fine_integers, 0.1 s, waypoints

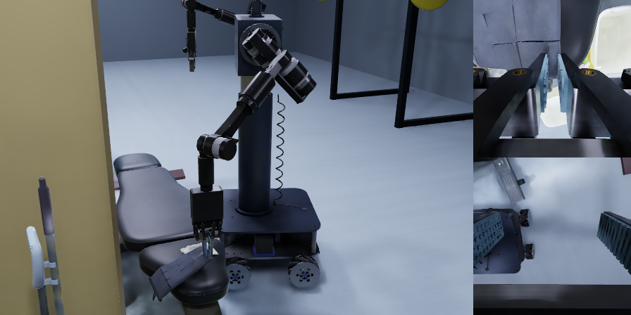R 350 -502 405, 1 1 -100, -3 -100 -1, 84. L 266 859 87, 0 2 -100, -97 -22 -1, 9. Base. Camera 242 2210 888, -5 -94 -34, -100 5 0
35036,-50166,40517,-31356,476,-92,8440,26608,85869,8738,-24439,19459,179,852,0,0,0

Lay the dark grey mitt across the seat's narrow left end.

35031,-50151,40554,-31364,479,-105,8440,24523,85736,6952,-24557,19558,5,0,-23,-4,0
